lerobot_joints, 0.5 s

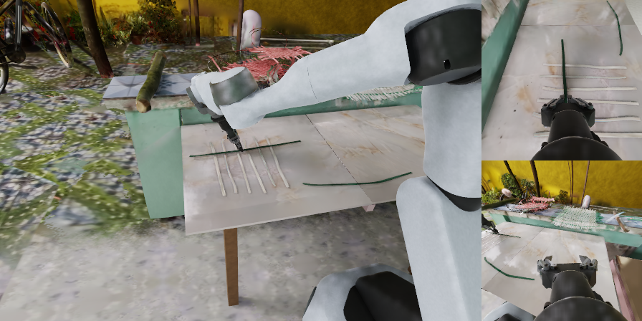R joints -117 73 70 136 23 -32 -37, 298 -322 187, 78 22 -58, 27 -96 -1, 90. L joints 12 -40 26 -47 -2 -13 75, 518 393 14, 1 -42 -91, -100 -2 0, 9. Camera -363 597 655, 77 -18 -61, -23 -97 0
{"right_j1.pos": -116.6, "right_j2.pos": 72.6, "right_j3.pos": 70.0, "right_j4.pos": 136.0, "right_j5.pos": 23.1, "right_j6.pos": -32.2, "right_j7.pos": -37.4, "right_grip.pos": 100, "left_j1.pos": 12.3, "left_j2.pos": -40.3, "left_j3.pos": 25.7, "left_j4.pos": -47.0, "left_j5.pos": -2.2, "left_j6.pos": -12.8, "left_j7.pos": 74.8, "left_grip.pos": 10}

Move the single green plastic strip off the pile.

{"right_j1.pos": -116.6, "right_j2.pos": 72.6, "right_j3.pos": 70.0, "right_j4.pos": 136.0, "right_j5.pos": 23.1, "right_j6.pos": -32.2, "right_j7.pos": -37.4, "right_grip.pos": 100, "left_j1.pos": 12.4, "left_j2.pos": -39.7, "left_j3.pos": 25.7, "left_j4.pos": -48.0, "left_j5.pos": -2.6, "left_j6.pos": -12.4, "left_j7.pos": 74.5, "left_grip.pos": 0}
